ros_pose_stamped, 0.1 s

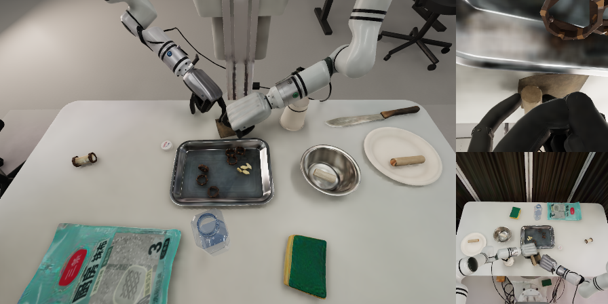R 294 -104 14, -12 -1 -99, 33 94 -5, 84, tips -42 75 135, -52 145 140, -39 71 78, -49 76 61, -64 78 50. L 337 -2 15, -49 -27 -83, 33 -94 11, 20, tips 19 96 118, 42 116 141, 33 73 79, 47 77 69, 61 81 58. Camera 719 7 469, -53 -6 -84, -5 100 -4
right_pose: {position: {x: 0.2941, y: -0.1038, z: 0.0142}, orientation: {x: -0.169, y: -0.984, z: 0.016, w: 0.058}}
right_gripper: {position: 0.0839}
right_thumb: {thumb_x: -0.0420, thumb_y: 0.0747, thumb_z: 0.1354}
right_index: {index_x: -0.0516, index_y: 0.1447, index_z: 0.1398}
right_middle: {middle_x: -0.0385, middle_y: 0.0706, middle_z: 0.0776}
right_ring: {ring_x: -0.0490, ring_y: 0.0755, ring_z: 0.0610}
right_little: {little_x: -0.0639, little_y: 0.0783, little_z: 0.0499}
left_pose: {position: {x: 0.3374, y: -0.0016, z: 0.0150}, orientation: {x: 0.945, y: 0.144, z: -0.277, w: 0.099}}
left_gripper: {position: 0.0203}
left_thumb: {thumb_x: 0.0189, thumb_y: 0.0958, thumb_z: 0.1178}
left_index: {index_x: 0.0416, index_y: 0.1160, index_z: 0.1411}
left_middle: {middle_x: 0.0326, middle_y: 0.0733, middle_z: 0.0792}
left_ring: {ring_x: 0.0471, ring_y: 0.0771, ring_z: 0.0691}
left_little: {little_x: 0.0610, little_y: 0.0813, little_z: 0.0584}

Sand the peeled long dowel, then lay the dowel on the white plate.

right_pose: {position: {x: 0.2940, y: -0.1038, z: 0.0142}, orientation: {x: -0.170, y: -0.984, z: 0.015, w: 0.058}}
right_gripper: {position: 0.0898}
right_thumb: {thumb_x: -0.0418, thumb_y: 0.0753, thumb_z: 0.1351}
right_index: {index_x: -0.0516, index_y: 0.1440, index_z: 0.1399}
left_pose: {position: {x: 0.3510, y: 0.0052, z: 0.0151}, orientation: {x: 0.942, y: 0.161, z: -0.275, w: 0.104}}
left_gripper: {position: 0.0000}
left_thumb: {thumb_x: 0.0192, thumb_y: 0.0954, thumb_z: 0.1185}
left_index: {index_x: 0.0416, index_y: 0.1159, index_z: 0.1411}
left_ring: {ring_x: 0.0471, ring_y: 0.0771, ring_z: 0.0690}
